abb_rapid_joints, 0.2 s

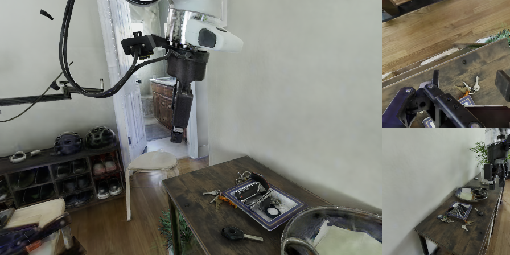R joints -1 -11 -2 -138 11 118 12, 424 17 237, -16 19 -97, 37 92 12, 73. Camera 287 -367 376, 39 87 -31, 90 -43 -5
MoveAbsJ [-1.0,-10.8,-2.1,-137.6,10.9,117.9,11.5], vmax, fine, tool0;
g_MoveTo 72.6;

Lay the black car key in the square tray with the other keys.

MoveAbsJ [-2.5,-5.8,-2.4,-137.7,8.4,126.3,16.8], vmax, fine, tool0;
g_MoveTo 66.5;
